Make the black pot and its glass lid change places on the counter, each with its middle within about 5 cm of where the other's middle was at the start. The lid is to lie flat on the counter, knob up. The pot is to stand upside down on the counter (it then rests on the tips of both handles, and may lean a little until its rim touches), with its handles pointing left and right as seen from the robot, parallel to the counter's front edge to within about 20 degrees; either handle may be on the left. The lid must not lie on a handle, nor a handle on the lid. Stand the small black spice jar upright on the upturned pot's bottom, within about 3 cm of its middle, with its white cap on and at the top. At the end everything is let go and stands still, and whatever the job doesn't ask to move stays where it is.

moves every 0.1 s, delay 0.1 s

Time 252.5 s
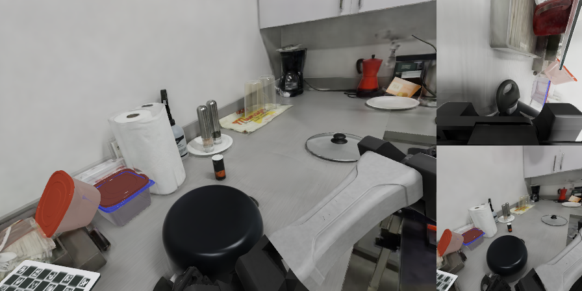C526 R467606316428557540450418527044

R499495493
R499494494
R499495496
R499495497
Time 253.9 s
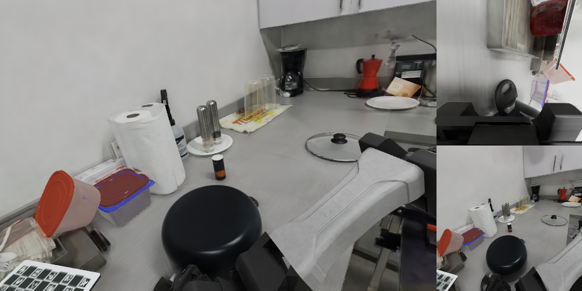C526 R466604316427556540451417528044

R501502499
R501502499
R501502499
R501502499
R501502500
R500502500
R500502501
hold
R503502499498497494507
R506501496495495489507
R515500491493492486507
R522497486493491486500
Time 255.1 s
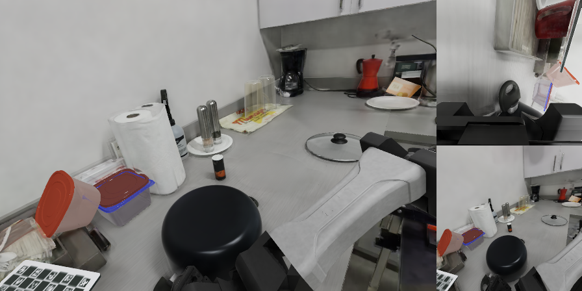C526 R467605314429561536445421528052

R530490483494491488500
R532481480496491492500
R527458479497494498500
R519439481498496504500
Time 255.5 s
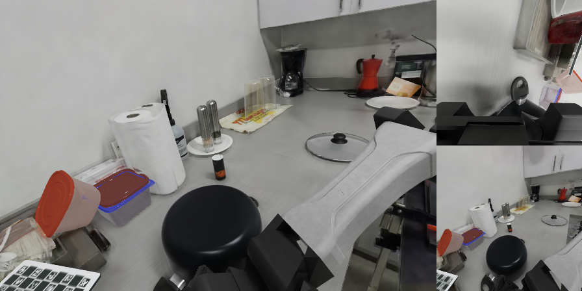C526 R477604311436571527433430525052

R513424487496503507500
R513420494495510507500
R520423505493517505505
R527428512492522504505
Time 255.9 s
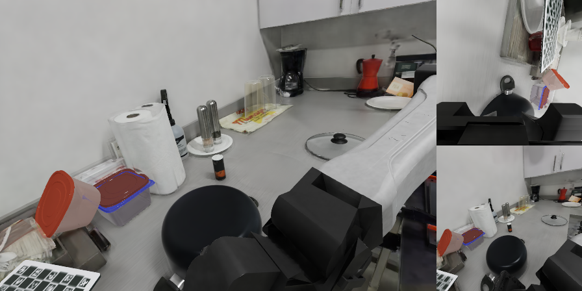C526 R480582304431568523438427530053

R540443522492524502500
R546453528492526502500
R549469534493525501500
R546480536493524502500
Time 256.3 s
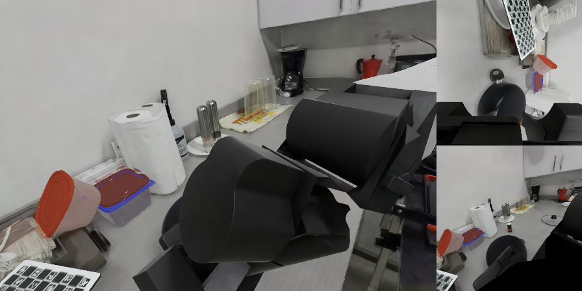C526 R487562307432567530451428550057

R544493538494522502500
R539498539494522504500
R535500542494521506500
R530500542493521508500
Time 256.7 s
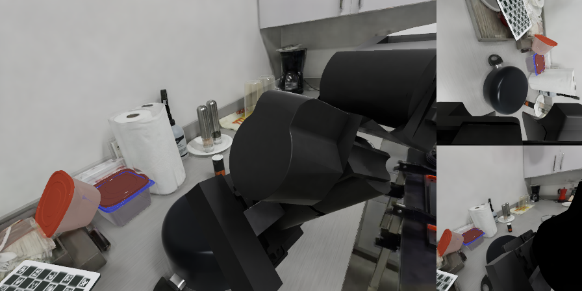C526 R502559316439570537461432562057

R527500540493519510500
R524500537494518512500
R524502536494518512500
R523503535494517512500
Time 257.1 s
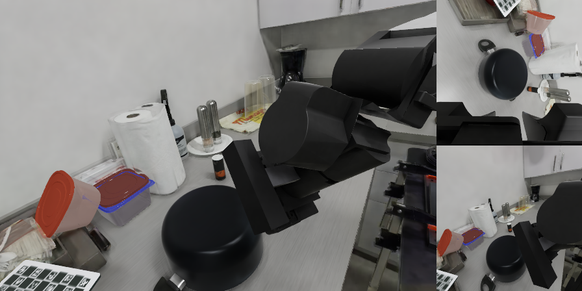C526 R513561329443570543474435572057

R522503536494517512505
R523504537495517511505
R523504536495517511500
R524505536496517511500
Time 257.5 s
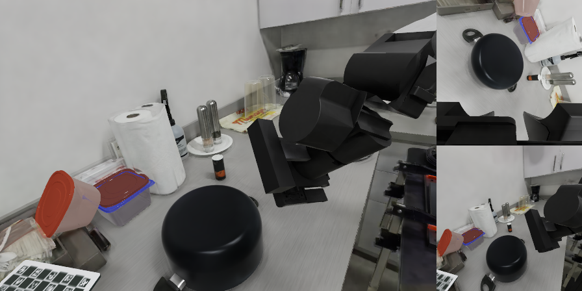C526 R522564339446569547490439578062

R525505536496517511500
R525505536496517511500
R525505536496516511500
R525506536496516511500
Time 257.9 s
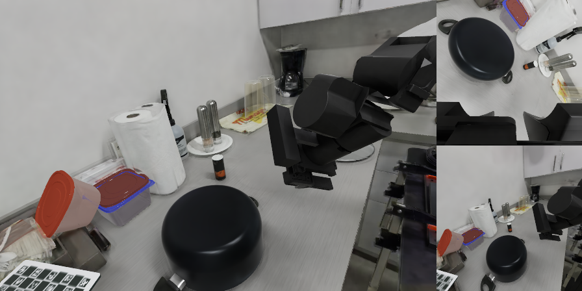C526 R532566350449568552506442582062

R525507535496516510500
R524508534496516510500
R524508533496515510500
R526509533496514510500
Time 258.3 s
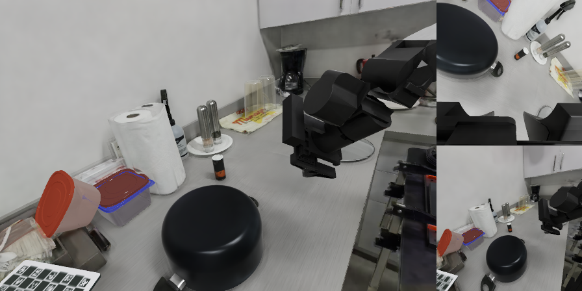C526 R541569361453567558523446581062

R526509533496514510505
R525509533496514510505
R524509532496513510500
R525510532496513510500
